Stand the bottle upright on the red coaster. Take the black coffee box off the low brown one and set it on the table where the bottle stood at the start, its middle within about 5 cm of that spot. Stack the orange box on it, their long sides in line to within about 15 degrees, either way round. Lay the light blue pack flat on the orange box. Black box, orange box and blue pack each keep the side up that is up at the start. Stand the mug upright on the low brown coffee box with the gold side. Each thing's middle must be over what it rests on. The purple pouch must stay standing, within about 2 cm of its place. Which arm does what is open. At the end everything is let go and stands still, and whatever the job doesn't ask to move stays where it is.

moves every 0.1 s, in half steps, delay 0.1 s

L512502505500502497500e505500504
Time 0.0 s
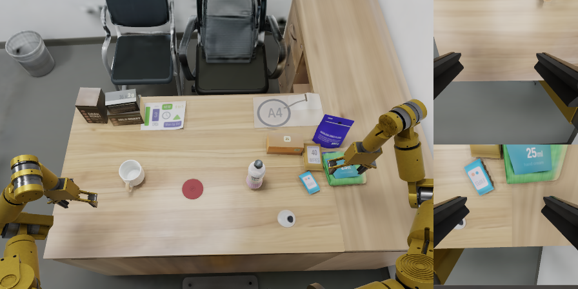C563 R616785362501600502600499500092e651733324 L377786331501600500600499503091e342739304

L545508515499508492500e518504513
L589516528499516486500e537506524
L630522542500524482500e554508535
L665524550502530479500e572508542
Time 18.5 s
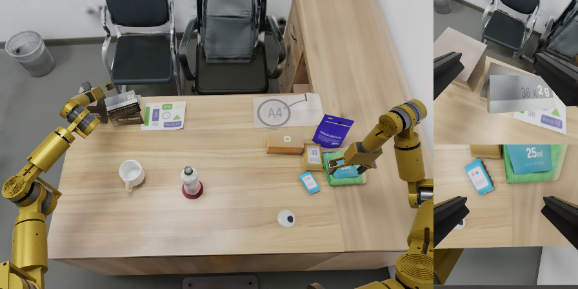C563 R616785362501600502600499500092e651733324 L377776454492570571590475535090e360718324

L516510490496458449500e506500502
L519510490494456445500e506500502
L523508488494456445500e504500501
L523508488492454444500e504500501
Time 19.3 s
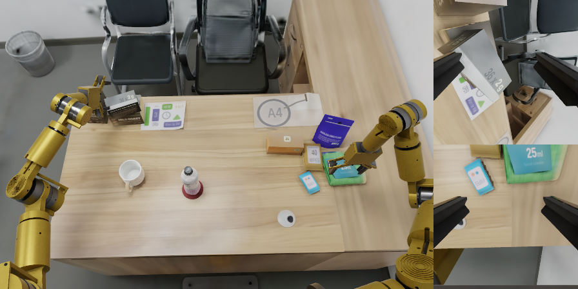C563 R616785362501600502600499500092e651733324 L386780449507578563507437577090e362718325

L525504492491470464500e504500501
L519502493490474471500e504500501
L515502494492482478500e504500501
L513500498498490487500e498502499
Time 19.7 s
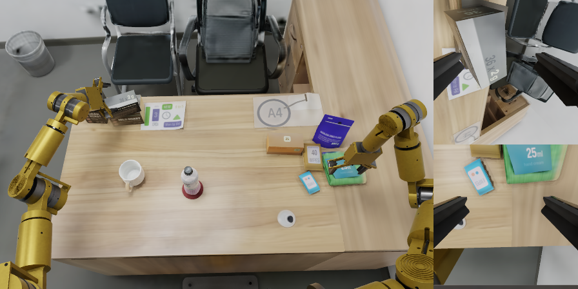C563 R616785362501600502600499500092e651733324 L390781447514579559474445580090e363718326

L504500498e497502497
hold
hold
hold
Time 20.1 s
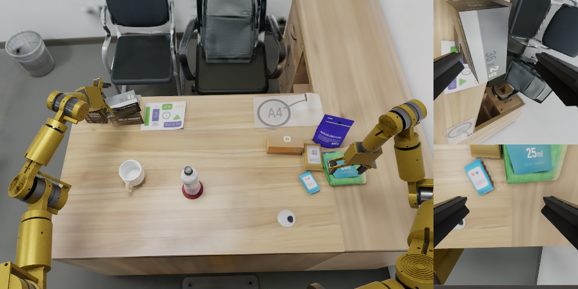C563 R616785362501600502600499500092e651733324 L391781447515579559469447579090e363718326

hold
L503512500
L503522503500502500500
L502528501
L502526501
L500526503
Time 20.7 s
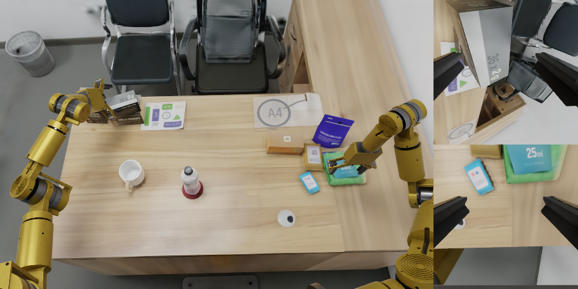C563 R616785362501600502600499500092e651733324 L391785448516579559470447579090e364720326

L500526503
L500526503
L500528503
L500528503
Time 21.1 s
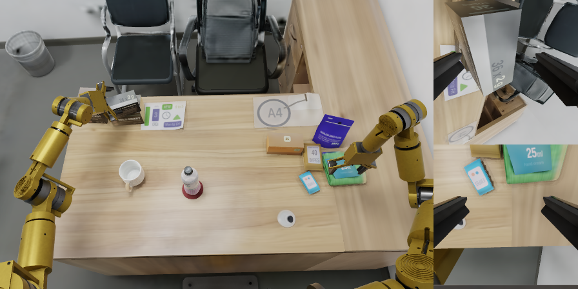C563 R616785362501600502600499500092e651733324 L391790449516579559470447579090e366721326

L499528502
L499526502
L500526503
L502518501
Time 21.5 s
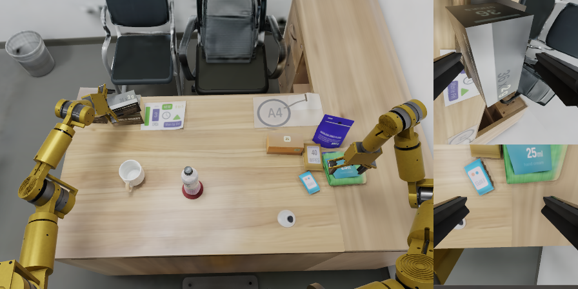C563 R616785362501600502600499500092e651733324 L391795450516579559470447579090e368723326

L503512500
L500510500
L499512502
L499512502
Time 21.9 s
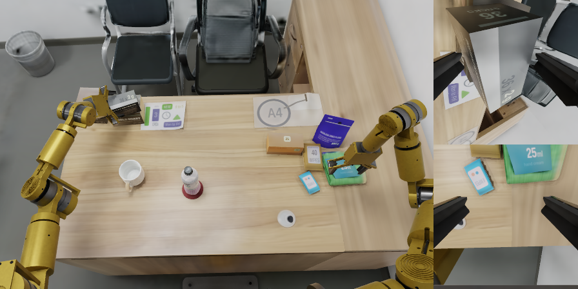C563 R616785362501600502600499500092e651733324 L391798450516579559470447579090e369724326

L502508501
L503504500500500500464
L503502500500500500464
L498500499500500500473
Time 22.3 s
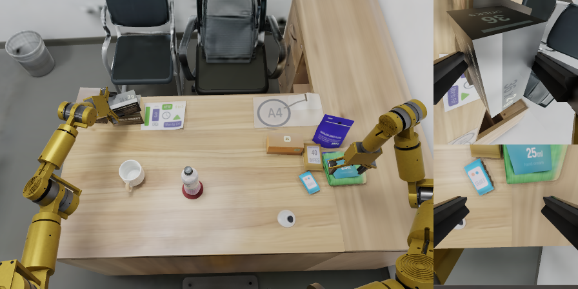C563 R616785362501600502600499500092e651733324 L390799451516579560470446579081e370724326

L498500499498500499475
L498502499500500500475
L503500500500500500476
L501484498
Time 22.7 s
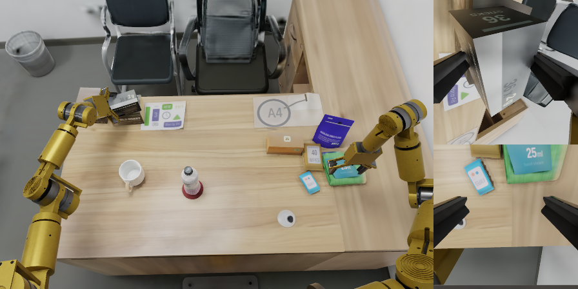C563 R616785362501600502600499500092e651733324 L391799451516579559470447579079e370724326

L503460500500502500490
L510442495501508498478
L522428490501512498481
L540420481502514501482
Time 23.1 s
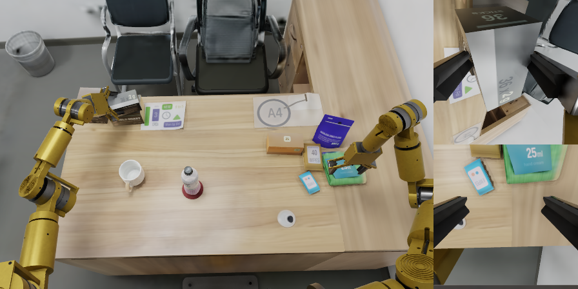C563 R616785362501600502600499500092e651733324 L393792448518580557474448581072e368721326

L558416475503516500482
L556428474503516500482
L549442476501514498490
L527468489501506498490
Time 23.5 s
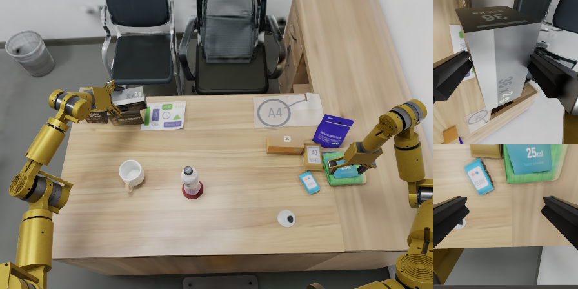C563 R616785362501600502600499500092e651733324 L404778443525580555483448583072e364717326

L506486500
L500496500
hold
hold
